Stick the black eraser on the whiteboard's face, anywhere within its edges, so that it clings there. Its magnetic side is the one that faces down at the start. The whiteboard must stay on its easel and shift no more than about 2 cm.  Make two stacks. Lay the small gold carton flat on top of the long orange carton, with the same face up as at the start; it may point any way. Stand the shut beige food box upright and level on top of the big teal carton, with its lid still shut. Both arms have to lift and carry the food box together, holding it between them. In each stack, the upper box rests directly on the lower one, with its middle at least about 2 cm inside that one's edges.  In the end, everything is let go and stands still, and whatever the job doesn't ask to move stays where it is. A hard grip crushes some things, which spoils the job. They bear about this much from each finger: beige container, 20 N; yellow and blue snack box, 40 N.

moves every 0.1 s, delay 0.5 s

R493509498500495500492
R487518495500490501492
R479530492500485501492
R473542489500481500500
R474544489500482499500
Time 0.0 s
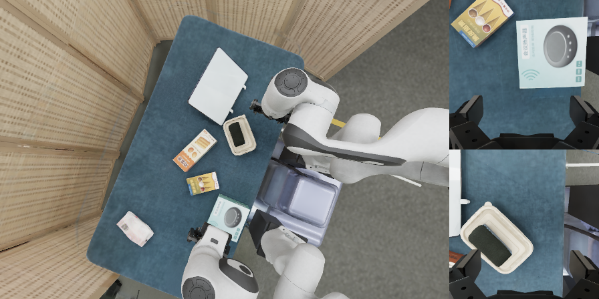C587 R546699289504600498592495460085e651611244 L492695179500600501590500457085e600611129

R473547489500481498500
R473547489500480498500
R475543491500481499500
R475544491500480499500
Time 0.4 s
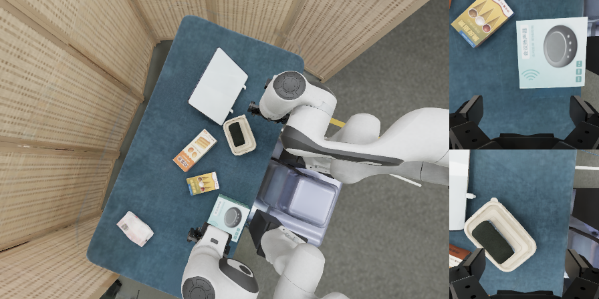C587 R541702287501600499595499470077e649609246 L492695179500600501590500457085e600611129

R475546491500479499500
R477543492500481499500
R478545492500481499500
R478546492500481499500
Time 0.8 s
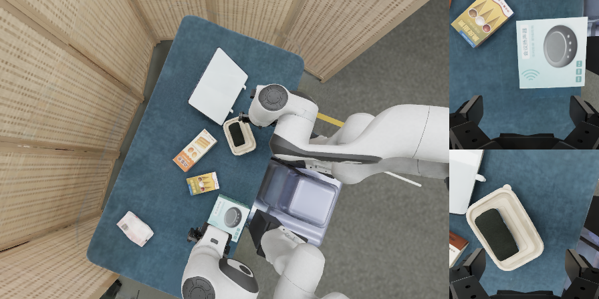C587 R534713284501600499599499489077e639606251 L492695179500600501590500457085e600611129

R479544493500481500500
R485533496500487499500
R488530497500490499500
R490526499500493499500
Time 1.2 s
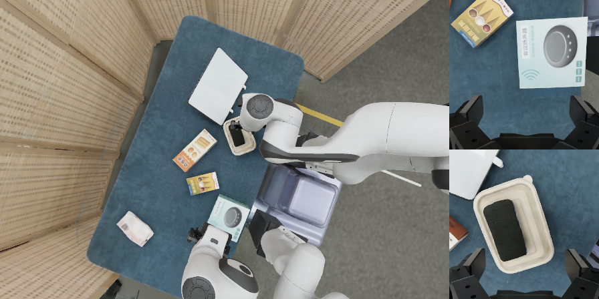C587 R527724282500600499600500507077e628603255 L492695179500600501590500457085e600611129

R490524499501493500500
R492523499501494499500
R493522499500495499500
R494520500500495499500
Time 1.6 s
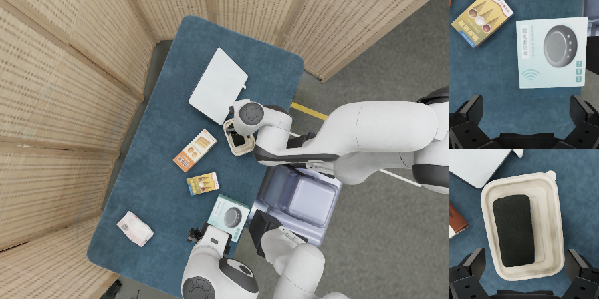C587 R524734280500600499598500522077e617603258 L492695179500600501590500457085e600611129

R493518500500496499500
R493517500500496499500
R493517500500496499500
R494516500500496499500
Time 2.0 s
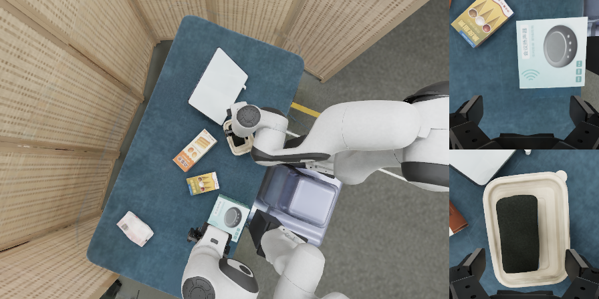C587 R522739279500600500597500526077e612603259 L492695179500600501590500457085e600611129

R495514500500497499500
R495511500
R495509500
R495508500
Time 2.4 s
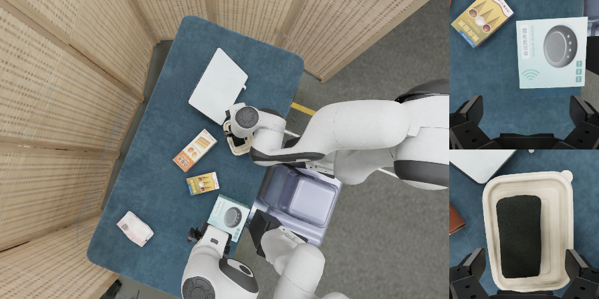C587 R522742279500600500596500528077e609604260 L492695179500600501590500457085e600611129

R496508500
R497507500
R498506500
R498503501
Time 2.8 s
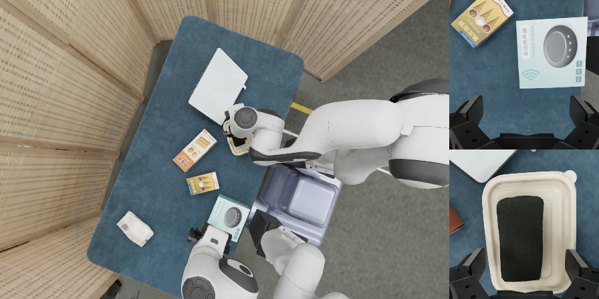C587 R521743279500600499596500529077e607604261 L492695179500600501590500457085e600611129

hold
hold
R501498501
R502498500
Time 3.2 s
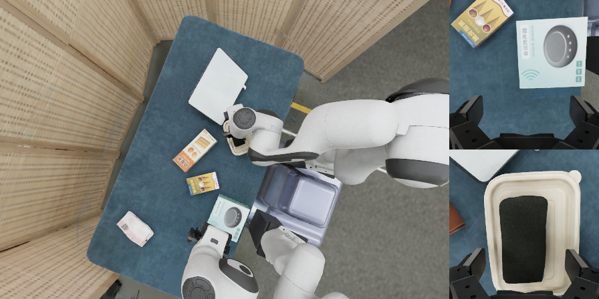C587 R520745279501600499595500531077e605604261 L492695179500600501590500457085e600611129

R502498500
R502498499
R502498499
R502498499
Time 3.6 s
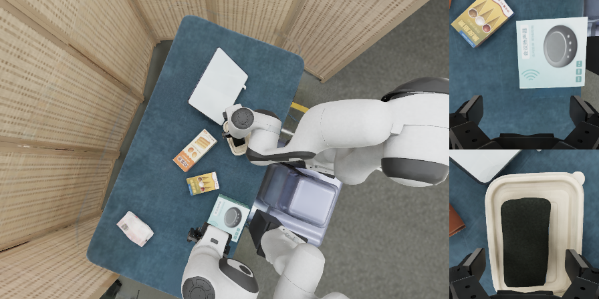C587 R520746279501600499595499531077e603605261 L492695179500600501590500457085e600611129

R502498500
R502498500
R501507499
R501515499
R501523499
R501531499
R500534499
R500534499
R499526499
R499517499
R498510499500500500460
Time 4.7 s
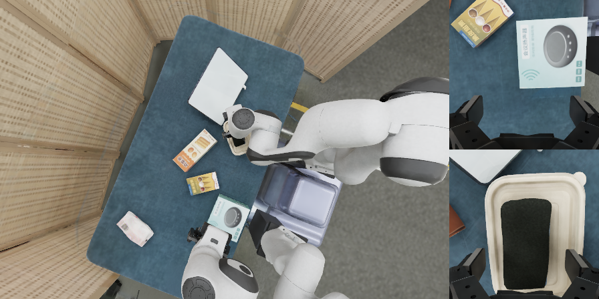C587 R520748279500600500595500531077e601605262 L492695179500600501590500457085e600611129

R496505500500500501460
R496504500500500501460
R497505500500500500460
R498505500500500500460
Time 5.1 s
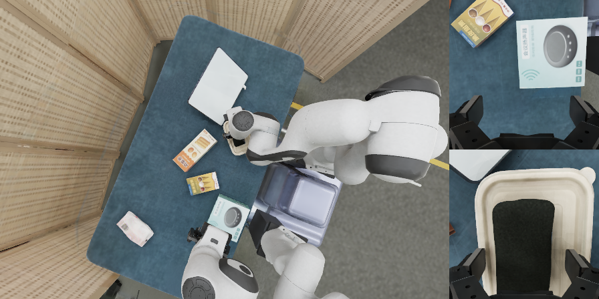C587 R521755279501600500595499531077e596607263 L492695179500600501590500457085e600611129

R498505500500500500460
R498505500500500500460
R498505499
R498505500
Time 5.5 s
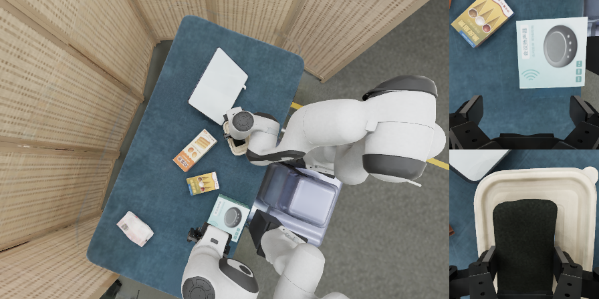C587 R520755279500600500595500531050e595607263 L492695179500600501590500457085e600611129

R498505500
R498505500
R498495500
R498485500
R498476499
R500468499
R502471499
R503476498
R505484498
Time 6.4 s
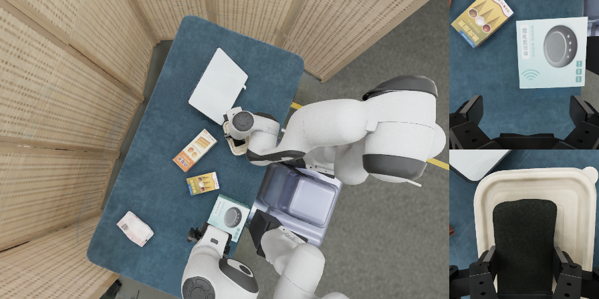C587 R520755279500600500595500531050e596607263 L492695179500600501590500457085e600611129

R506490498
R506494498
R507494498
R505494498
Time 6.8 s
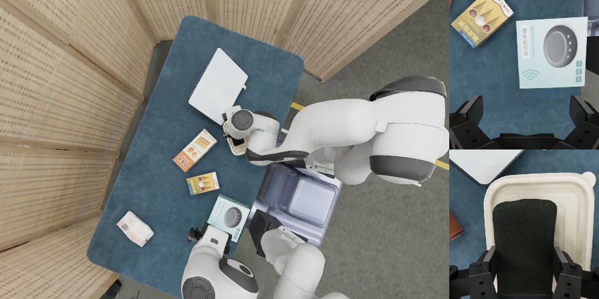C587 R518749279499600500595501531050e599606262 L492695179500600501590500457085e600611129

R503494499
R502496499
R502498499
R502500499
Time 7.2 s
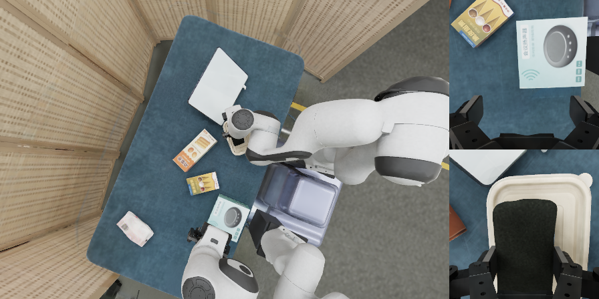C587 R519749279500600500595500531050e601605262 L492695179500600501590500457085e600611129

R502502499
R501502500
hold
hold
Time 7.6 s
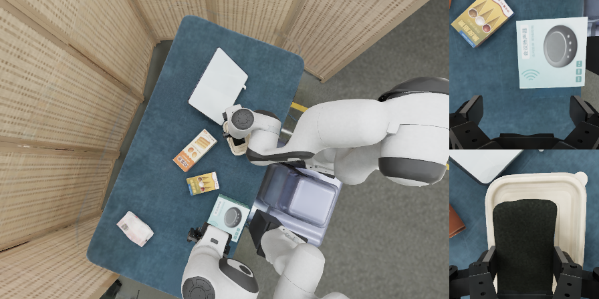C587 R519747279500600500595500531050e602605262 L492695179500600501590500457085e600611129

hold
hold
hold
hold
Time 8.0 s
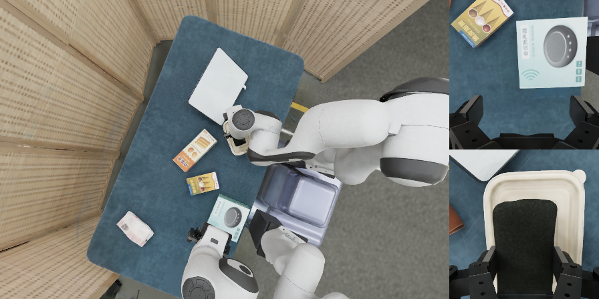C587 R520747279500600500595500532050e603605262 L492695179500600501590500457085e600611129

hold
R497499512502500503490
R495497523504500506490
R494495536506501510490
R495495545507501513490
R496494549507501514490
R497493550507500514490
R497492549507499514490
R496492549508499514490
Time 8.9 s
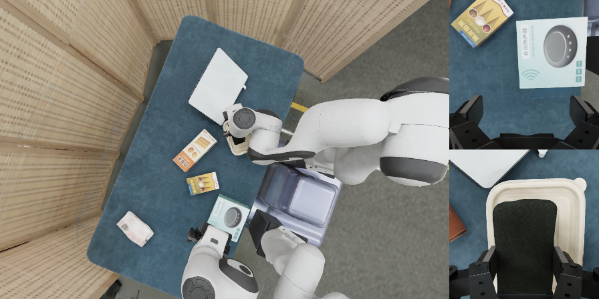C587 R518746283496600503595503532050e603605262 L492695179500600501590500457085e600611129

R498495535506498510490
R497497536506498509490
R495499539506498510490
R493499544507499512490
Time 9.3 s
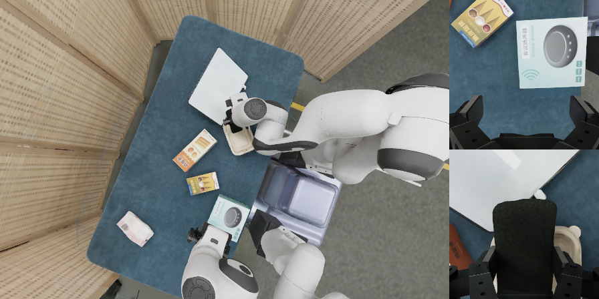C587 R516744298481598510594515530050e604605264 L492695179500600501590500457085e600611129

R493502550508499512490
R493505553507500512490
R492507549506500511490
R488509549505501512490
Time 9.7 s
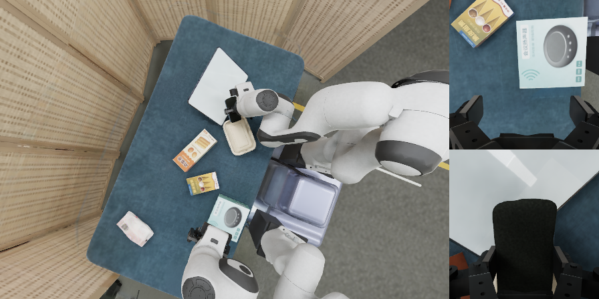C587 R515740309469594516591524532050e604605267 L492695179500600501590500457085e600611129

R481510549505500513490
R479511540505498511490
R479520534504498508490
R479527529504498505490
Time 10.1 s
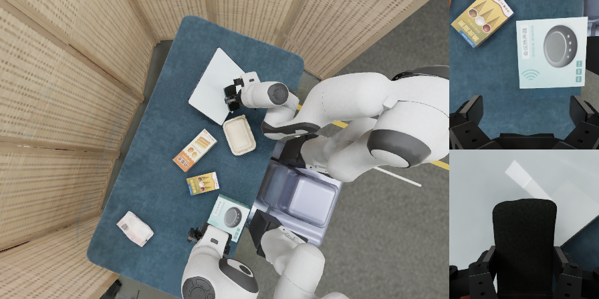C587 R514738323457587524587533536050e601606271 L492695179500600501590500457085e600611129

R480529522503498503490
R481529518
R483525516
R485522515
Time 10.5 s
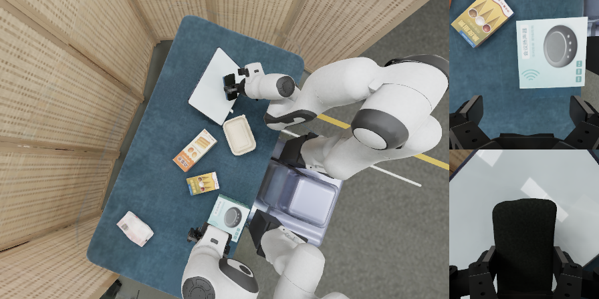C587 R511737333447580529583542536050e596610279 L492695179500600501590500457085e600611129

R488516513
R490513511
R493510510502500499527
R494509509502500499527
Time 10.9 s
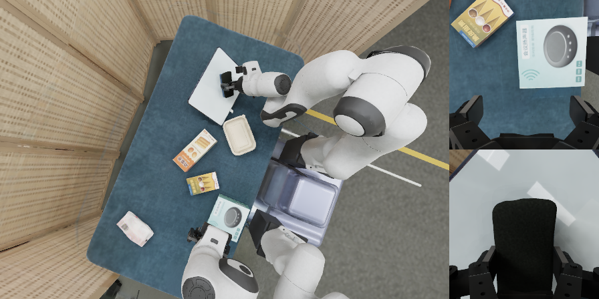C587 R507743336444578528581544538050e590614286 L492695179500600501590500457085e600611129

R495509509502500499527
R495509509502500499522
R496509508502500499510
R496508505
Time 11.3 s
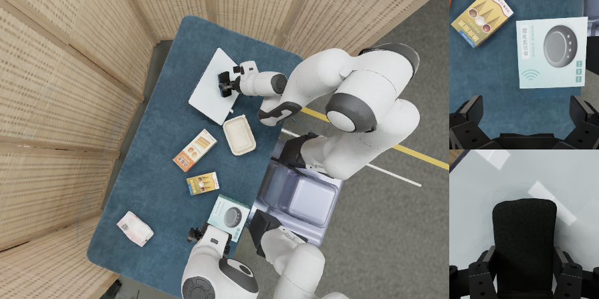C587 R506745337444578528581545538050e587616288 L492695179500600501590500457085e600611129

R497505503
R499502501
hold
R502497500
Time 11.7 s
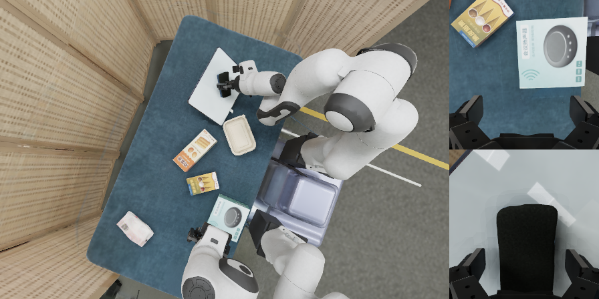C587 R505746339445578529582543538077e586617288 L492695179500600501590500457085e600611129

R502497500
R501497499
R507490496
R512482493
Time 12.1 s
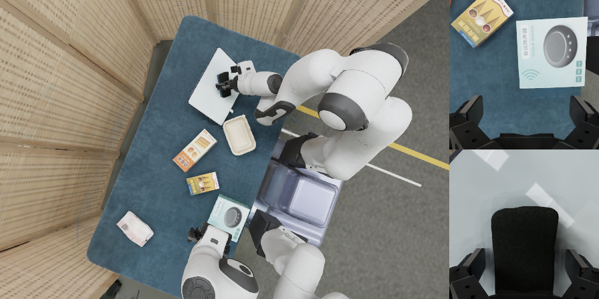C587 R504748340445578529582543539077e584618289 L492695179500600501590500457085e600611129

R519467490
R525453486
R527450485
R527453485
R522468487498501498500
R518482489498501498500
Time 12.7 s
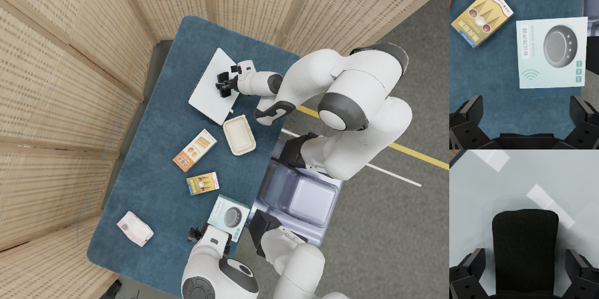C587 R504746340444577530581544539077e586617288 L492695179500600501590500457085e600611129

R514494489498501497500
R511501490497501497500
R510502491497501497500
R509501492498501497500
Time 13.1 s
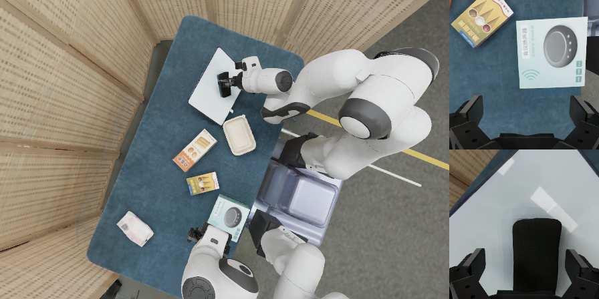C587 R507733339443576531580544540077e594611282 L492695179500600501590500457085e600611129

R509499494
R507497496
R505496497
R502497499
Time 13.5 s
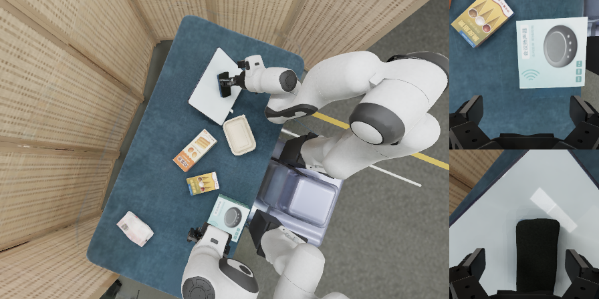C587 R509732337443577530581544539077e598609279 L492695179500600501590500457085e600611129

hold
hold
R498502501
R498502501
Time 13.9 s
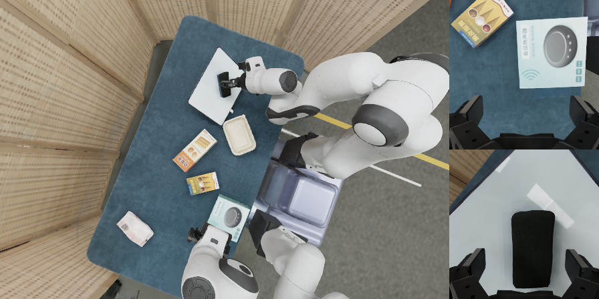C587 R511732336445578530582543538077e599608278 L492695179500600501590500457085e600611129

R498502501
R498502501
R498502501
R498502501
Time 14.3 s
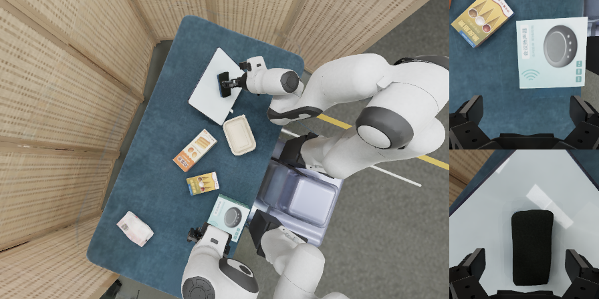C587 R511731336445578530582543538077e600608277 L492695179500600501590500457085e600611129

R498502501
R498502501
R491504492496503501468 L500500500500500500460
R485507483492507501468 L500500500500500500460
R476510472487511501468 L500500500500500500462
R470511466485514501483 L500500500500500500478
R471509471487512500500 L500500500500500500494
R471509469487513500500 L498503502500501500500
R471510469486514500500 L495507504501503499500
R475510474488513500500 L494508505501503499500
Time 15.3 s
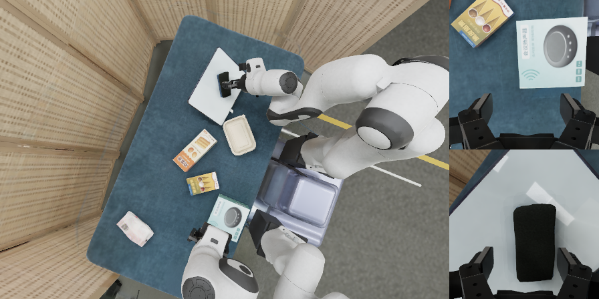C587 R510732332446580528583545531047e600608276 L492695179500600501590500457052e600611129

R475511469487514500500 L489515509501506498500
R474512467486515500500 L485521513502508497500
R477511470488513500500 L485522514502508497500
R477511466488514499500 L482527518503509496500
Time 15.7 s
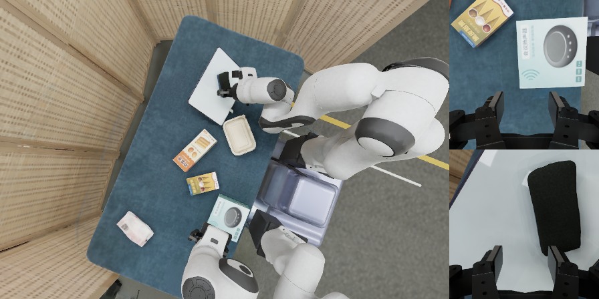C587 R502734322450583523587548513045e597608274 L492695179500600501590500457045e599611129

R478511464487515498500 L480530521504511495500
R481510468489514498500 L481526521504510495500
R482509465488515498500 L479527522504510494500
R483509464488516498500 L477529524504511494500
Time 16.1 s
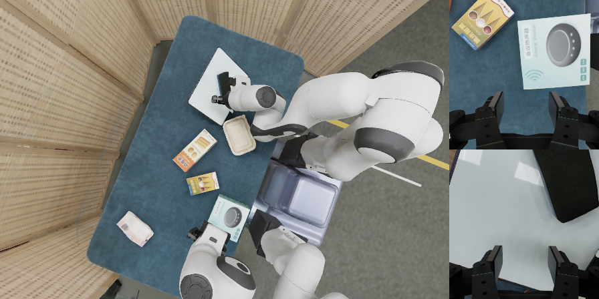C587 R496737311453586519587549495045e595608271 L489698181501600502587500451045e595609130

R486509469489515498500 L479525522504510495500
R487509466489515497500 L478528523504510495500
R489509463489517497500 L478529524504510495500
R490508467491515497500 L480526522504509496500
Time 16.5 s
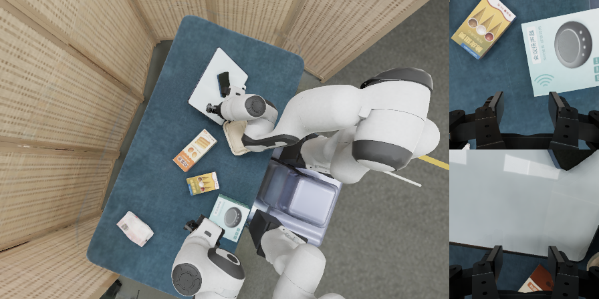C587 R492739300457589514586545478045e592608267 L485705184504600503582499443045e586606133

R491508463491516496500 L478528522504510496500
R493508460490517496500 L477529523504511495500
R494507465492515496500 L479526521504510496500
R496507463492515495500 L478528522504510496500
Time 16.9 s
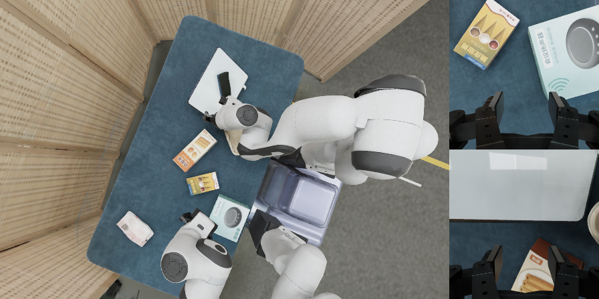C587 R489741289462592510583539460045e590609264 L480713189508600505575497434045e575604138

R498507461492516495500 L477530523504510496500
R498506465493515495500 L479528521504509496500
R500506462493515495500 L477530521503510496500
R502505460493516494500 L476531522504510496500
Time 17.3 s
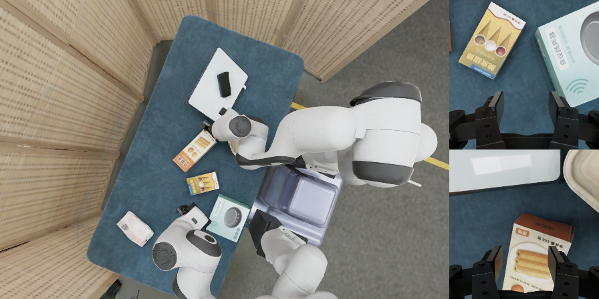C587 R488742276467594506576531443045e590609260 L475720194512599507568497427045e565603144

R502505464494515494500 L478529521504510496500
R504504461494516494500 L478531521504510496500
R506504459495517494500 L477532521503510496500
R507503463495516494500 L479530520503509497500
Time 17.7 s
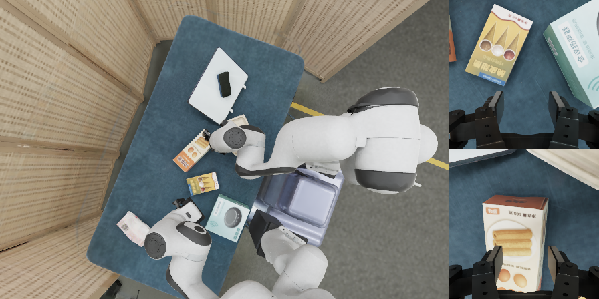C587 R489743264472596503567521429045e589609257 L470727198516598508560497420045e554604150

R510503461496516494500 L479531520503510497500
R512502460496516493500 L480533521504510496500
R512502463497515493500 L482531521504510496500
R513504461497516493500 L483534520504510496500
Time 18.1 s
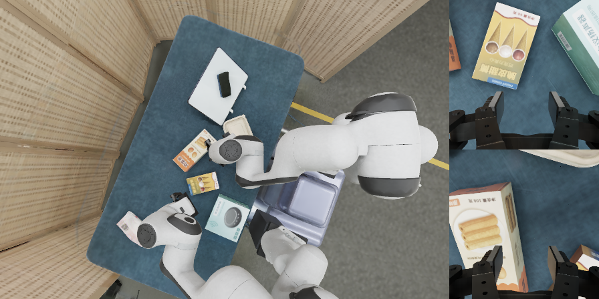C587 R491745252479598500555512418045e590609254 L465734202520598508551497414045e545607156

R514507461497516493500 L484535519504510496500
R514509462498515494500 L485533517504509496500
R510516469498510495500 L487530514504507496500
R505521477499506497500 L490526511504504497500
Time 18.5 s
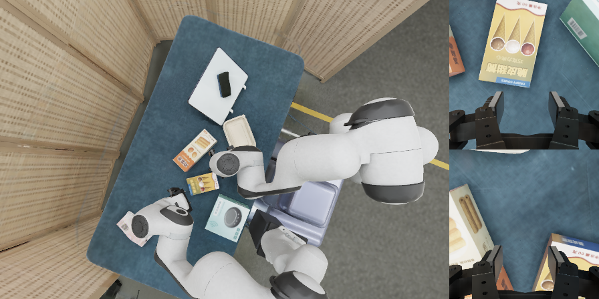C587 R496746241486599499541505409045e590609251 L460742206523597508542497409045e536612162

R502524485499503498500 L492521508503502498500
R499523488 L494517507503501498500
R496520488 L495514507503501499500
R495517488 L495512507503501499500
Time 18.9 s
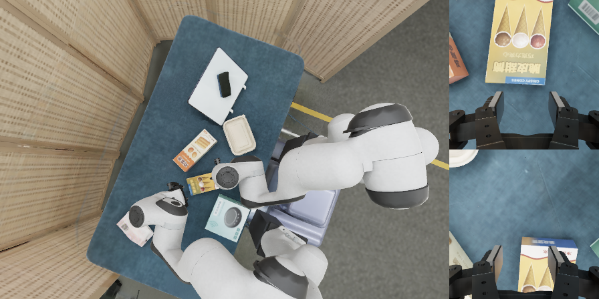C587 R500747231492600499527501404045e590609249 L457751210527596507533498406045e528617167

R494515488498502502500 L495511507503500499500
R495513488498502502500 L495511506503500499500
R495513488498502502500 L495512506503500499500
R495512488 L495512506504500499500
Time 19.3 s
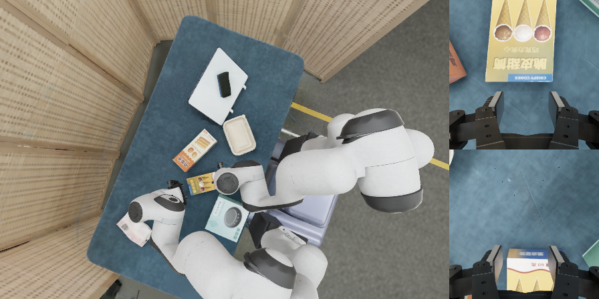C587 R503753229495600500526501403045e587610247 L456755210529596506530497405045e524621169

R495510489 L496511506504500500500
R494508490 L496509506503500500500
R494505491 L496507506
R494504492 L497505506
